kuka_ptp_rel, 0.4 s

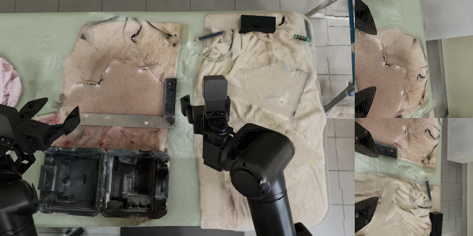R joints -10 0 18 -112 -42 70 -47, 491 -62 143, 63 4 -77, 5 -100 -2, 74. L joints 7 8 20 -115 -13 48 -43, 477 340 143, 77 -23 -60, -27 -96 2, 92. Camera 302 -2 853, 17 2 -98, 0 -100 -2

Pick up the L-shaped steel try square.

R: PTP_REL {A1 -6.18, A2 0.00, A3 10.01, A4 13.30, A5 -9.48, A6 -12.34, A7 -10.74}
R: GRIP(72.6)
